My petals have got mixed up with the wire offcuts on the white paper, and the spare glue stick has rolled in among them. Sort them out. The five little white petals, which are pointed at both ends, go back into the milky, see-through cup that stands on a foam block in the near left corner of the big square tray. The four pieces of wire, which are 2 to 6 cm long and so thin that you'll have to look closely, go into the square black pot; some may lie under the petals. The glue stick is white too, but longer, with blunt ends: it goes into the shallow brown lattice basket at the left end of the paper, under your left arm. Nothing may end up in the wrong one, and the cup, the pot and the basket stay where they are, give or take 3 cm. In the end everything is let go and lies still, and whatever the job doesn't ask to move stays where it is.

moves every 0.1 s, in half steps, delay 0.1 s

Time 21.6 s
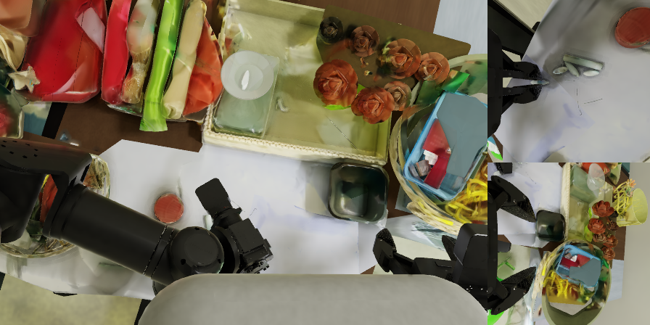C579 R570696260506582558599501489093e553645149 L503738243509598485586500550006e423642266

L504500497500500500495
L502484500
L500468500
L502444502
L500432502
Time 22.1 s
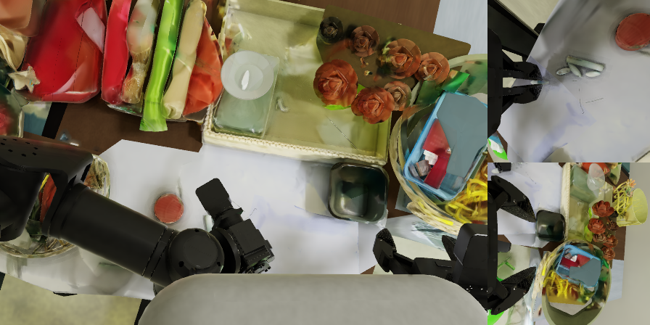C579 R570696260506582558599501489093e553645149 L503734243508598484586501551006e423642267

L502456502
L502486502
hold
hold
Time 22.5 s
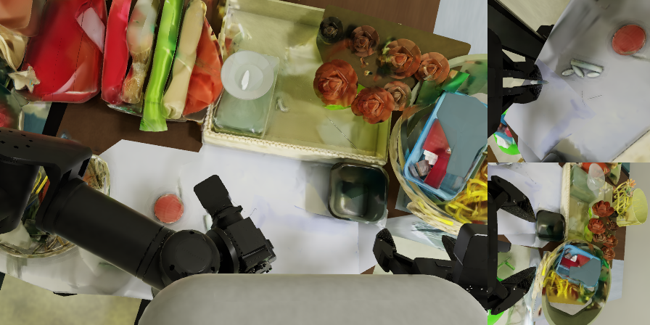C579 R570696260506582558599501489093e553645149 L503727243509598485586500550006e422639269

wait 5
L497488527502500500495
L496476556506498499495
L499468573510496498495
L501468571508496499495
L501470569508498499495
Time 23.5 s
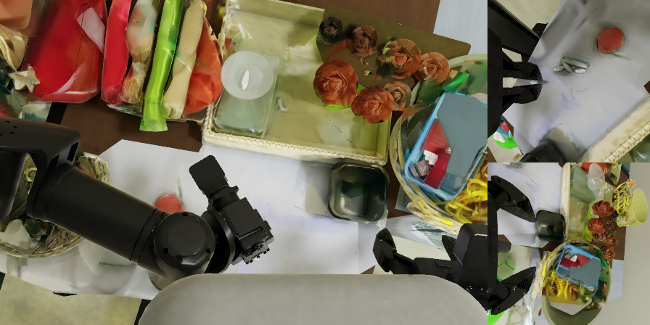C579 R570696260506582558599501489093e553645149 L502723253509599488586498552006e420636273

L501470571508498501495
L501468569508496501495
L501468573510496498495
L499470571508498499495
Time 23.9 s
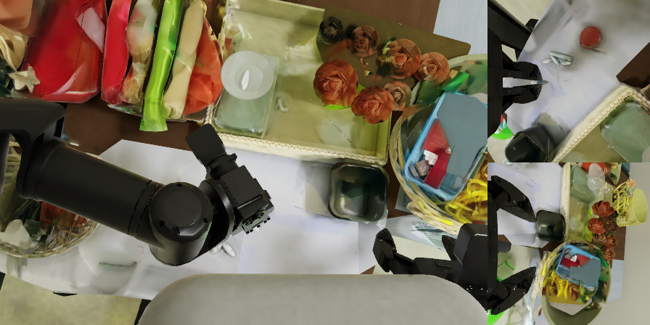C579 R570696260506582558599501489093e553645149 L502717267509599494585495553006e418631277

L499470569508498499495
L499470573510496500495
L497470572508496501495e498466523
L499470573508496499495e496464523
